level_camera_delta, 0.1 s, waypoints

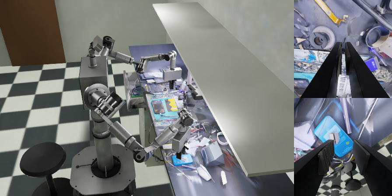R 194 1153 1114, 3 100 -2, -54 0 -84, 37. L 199 1187 1891, 0 100 0, 97 0 26, 6. Camera 1218, 0 56 83, 100 0 0

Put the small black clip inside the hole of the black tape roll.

R499500501500500500499 L502500501501506499495
